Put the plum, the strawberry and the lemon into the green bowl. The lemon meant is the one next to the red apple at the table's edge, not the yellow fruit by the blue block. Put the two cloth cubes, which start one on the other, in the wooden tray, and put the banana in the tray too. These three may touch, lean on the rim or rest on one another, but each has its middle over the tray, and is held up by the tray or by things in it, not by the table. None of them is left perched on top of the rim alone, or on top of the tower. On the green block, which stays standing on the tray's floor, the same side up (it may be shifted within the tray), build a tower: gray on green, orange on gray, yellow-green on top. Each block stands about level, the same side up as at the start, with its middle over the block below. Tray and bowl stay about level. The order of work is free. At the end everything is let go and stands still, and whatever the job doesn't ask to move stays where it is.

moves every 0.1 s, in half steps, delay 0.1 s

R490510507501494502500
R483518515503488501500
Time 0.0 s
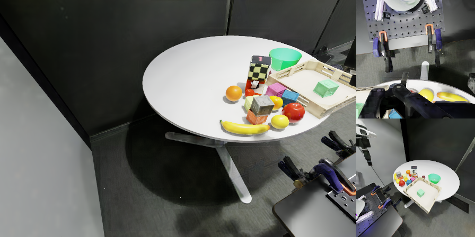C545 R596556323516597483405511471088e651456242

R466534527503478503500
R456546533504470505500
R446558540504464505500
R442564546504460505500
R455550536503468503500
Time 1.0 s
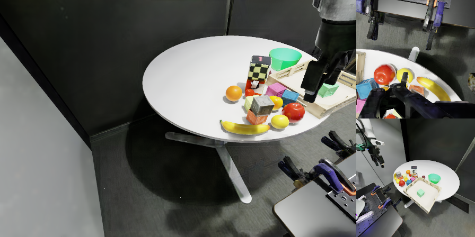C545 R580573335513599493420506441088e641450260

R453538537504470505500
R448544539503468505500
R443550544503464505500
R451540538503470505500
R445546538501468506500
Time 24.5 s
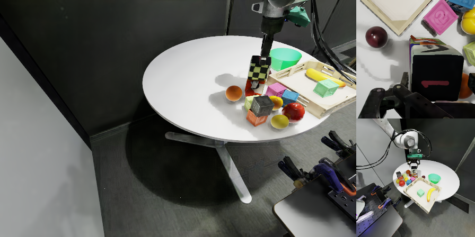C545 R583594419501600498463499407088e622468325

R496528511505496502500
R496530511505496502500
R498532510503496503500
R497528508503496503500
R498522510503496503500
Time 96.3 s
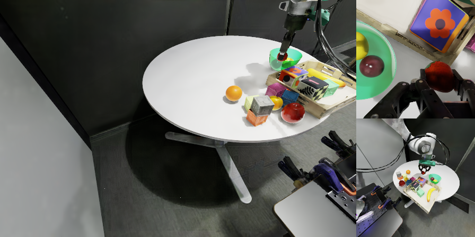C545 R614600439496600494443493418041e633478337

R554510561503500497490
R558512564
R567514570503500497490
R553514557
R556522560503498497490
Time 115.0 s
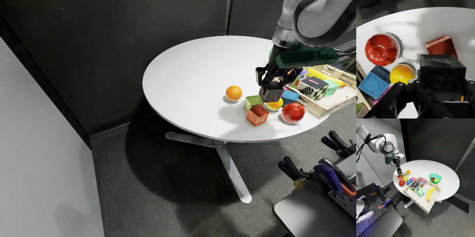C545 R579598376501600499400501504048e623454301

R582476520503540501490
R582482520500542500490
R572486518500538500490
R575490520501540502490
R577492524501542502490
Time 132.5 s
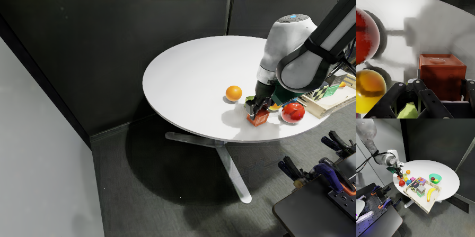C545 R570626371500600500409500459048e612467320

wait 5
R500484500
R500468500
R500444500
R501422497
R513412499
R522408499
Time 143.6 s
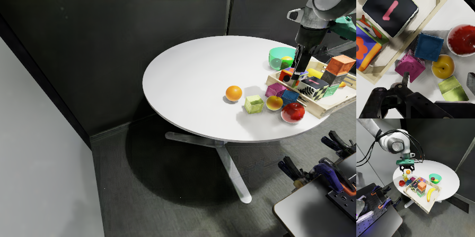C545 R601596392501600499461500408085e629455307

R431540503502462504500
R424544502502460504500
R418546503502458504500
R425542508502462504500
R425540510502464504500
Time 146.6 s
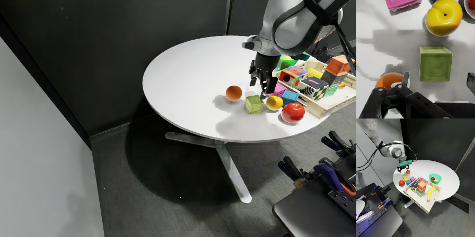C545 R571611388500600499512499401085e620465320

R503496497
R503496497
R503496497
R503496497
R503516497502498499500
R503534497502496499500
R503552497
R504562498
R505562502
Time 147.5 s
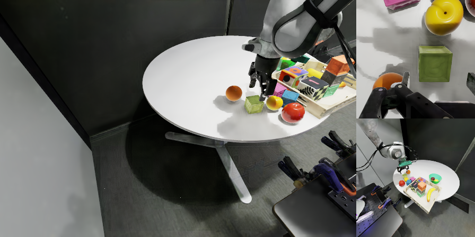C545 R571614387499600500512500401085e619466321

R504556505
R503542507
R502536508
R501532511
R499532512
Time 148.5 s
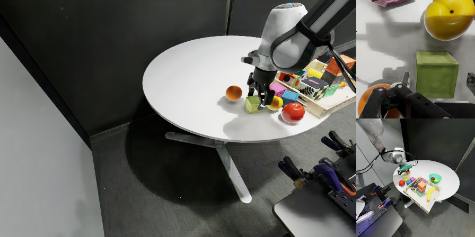C545 R572624386498600499514499401085e617471327

R501516511
R501514511
R501514511
R500514509
R498512505
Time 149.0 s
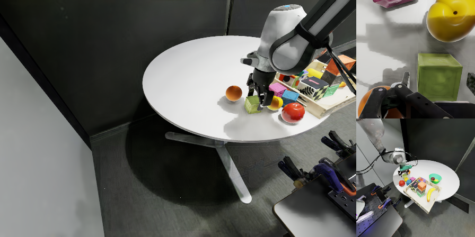C545 R572625387500600500514500401085e617471327

R499506503
R499502503
hold
hold
hold
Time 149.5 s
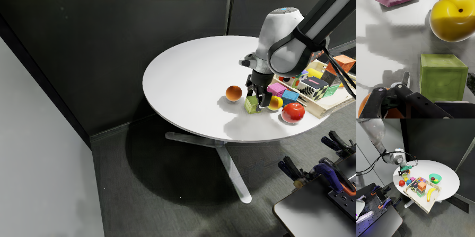C545 R571626388500600500513500401085e616473328

hold
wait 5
R501498497500500500460
R501498497500500500460
R501498497500500500460
R501498497500500500460
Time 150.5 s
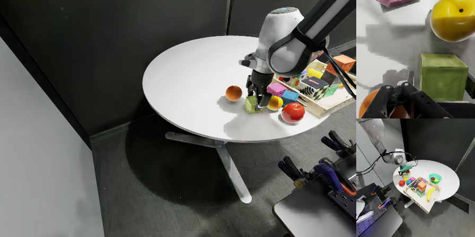C545 R571626388500600500513500401063e616473328

R501498497500500500460
R501498497500500500460
R503498497498500501460
R503498497498500501460
R503498497498500501460
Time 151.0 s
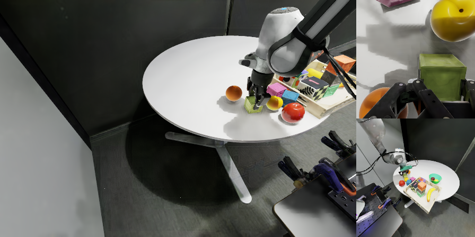C545 R571626388500600500513500401048e616473328

hold
hold
hold
hold
hold
hold
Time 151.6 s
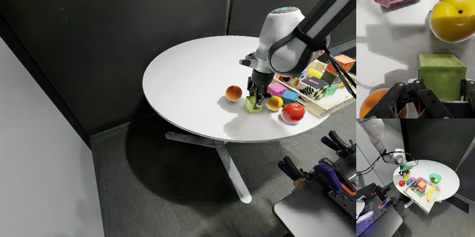C545 R572626388500600500513500401048e616472328

hold
hold
R497484499
R498468501
R508444503
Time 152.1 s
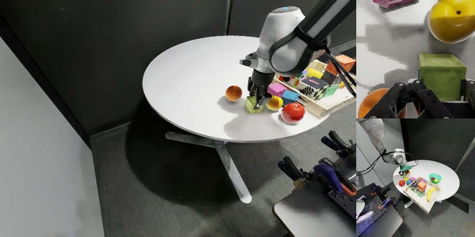C545 R572625388500600500513500401048e617471327

R518424505
R544404509502498499490
R565390512
R591386516502496499490
R608388519500494500490
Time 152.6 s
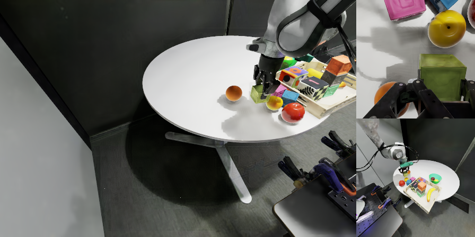C545 R579609390500600500514500401048e623463319

R622396521500494500490
R627406523501494502490
R613424521503494501490
R596440517503494501490
R584450516
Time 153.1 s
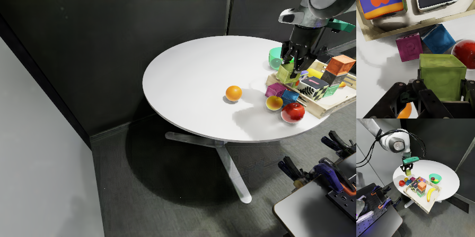C545 R603592395500600500518499402048e632455307

R557466514
R560468516501496502490
R566468520
R579464523501496502490
R565470523
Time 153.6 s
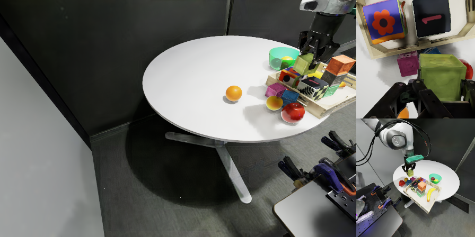C545 R616587396500600499521499402048e635453302

R567470526
R569470530502496499490
R577468533
R563472533
R569472534501496502490
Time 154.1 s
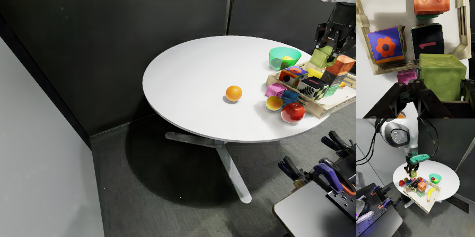C545 R630582399501600499523499403048e637452299

R574474536
R584474539501496502490
R568480537
R565486536
R561492536501498502490
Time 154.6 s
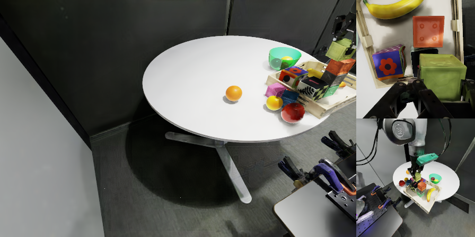C545 R644578401500600499525499403048e640452299

R559494537
R549498535501498502490
R540510534
R531518534
R526524532
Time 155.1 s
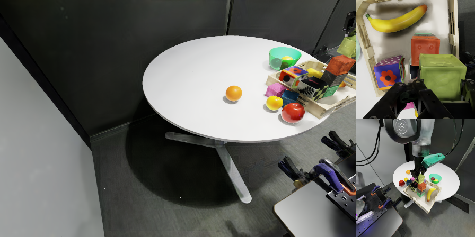C545 R652577403500600500526500403048e641452300

R522522534500498500490
R516524535
R511524534
R511522533
R511520533
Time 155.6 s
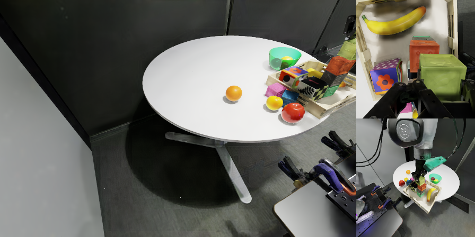C545 R654580402500600498527498404048e642453302

R511520534
R511518534
R511518534
R511514534
R511512533
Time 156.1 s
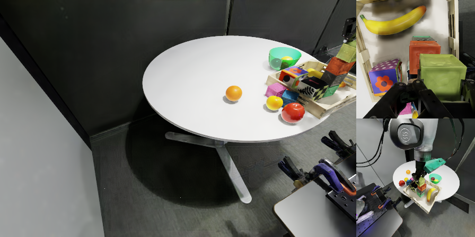C545 R654582403500600497527498404048e642454303

R511510533
R511508533
R511508533
R509508529
R506508522
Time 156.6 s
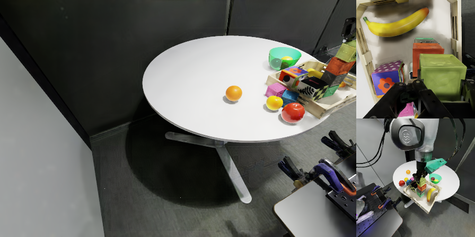C545 R655583405500600499527499404048e643454305

R501506513
R498502505
hold
R498496496
R500496496
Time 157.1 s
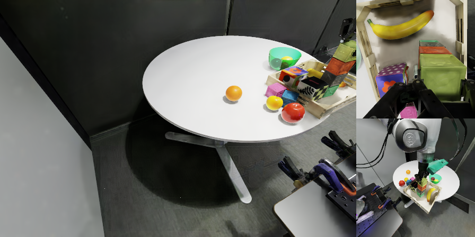C545 R655584407500600500527500404048e643455307

R502496495
R502496495
R502496495
R502496495
R500496496
R500496496
R499496494
R499498494
R499500494
R499502494
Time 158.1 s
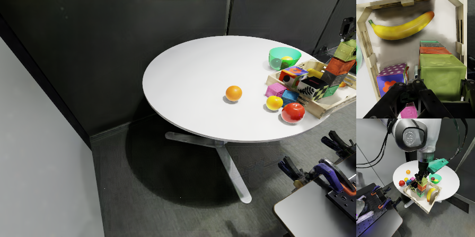C545 R655583407500600500527500404048e643455307

R499502494
R500500496
hold
hold
hold
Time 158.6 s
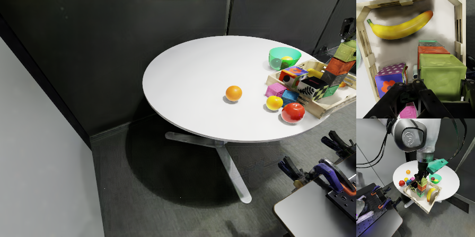C545 R655583407500600500527500404048e643455306

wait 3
R500500500500500500527
R500500500500500500527
R500500500500500500527
R500500500500500500521
R500502500500500500512
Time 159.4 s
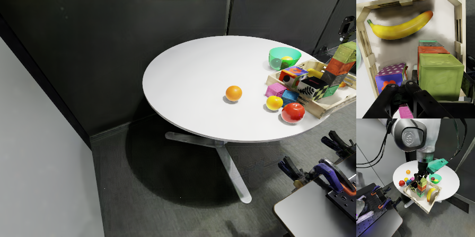C545 R655583407500600500527500404072e643455306

hold
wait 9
R500488500
R500476500
R500458500
R500442500
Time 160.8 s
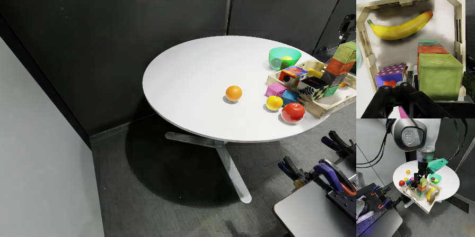C545 R655582407500600500527500404076e643454305

R498418501
R498400501
R497392503
R497390503
R496404502499500503512
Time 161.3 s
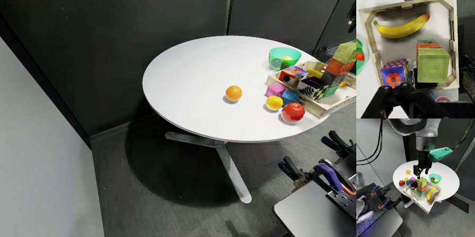C545 R656566406501600500527500404076e641452298

R495420503499500503512
R495450504499500503510
R495474504
R494490505
R494498505
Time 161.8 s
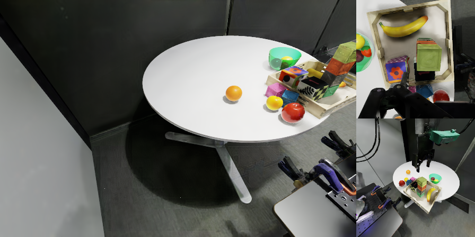C545 R656556406501600501527501404088e640450293

R494498507
R494498507
R494496507
R495498509
R494500507
R496504506
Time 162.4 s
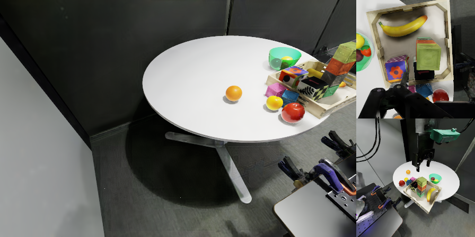C545 R655555406501600500527500404088e640450293

R497504503
R496502502
R498500501
hold
hold
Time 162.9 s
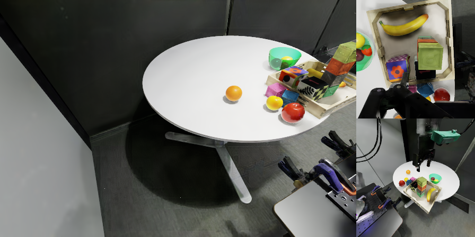C545 R655556407500600500526500404088e641451294

hold
hold
hold
hold
hold
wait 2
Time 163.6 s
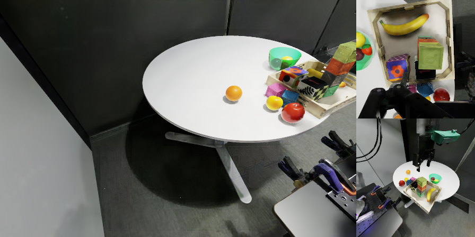C545 R655556407500600500527500404088e641451294

hold
hold
hold
hold
hold
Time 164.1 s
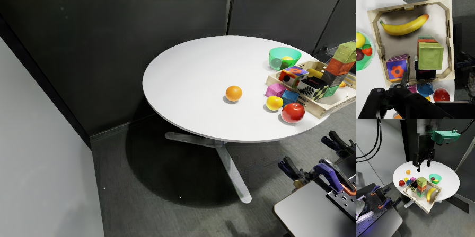C545 R655556407500600500527500404088e641451294

hold
hold
hold
hold
hold
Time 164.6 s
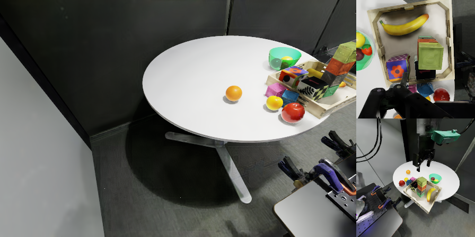C545 R655556407500600500527500404088e641451294

done
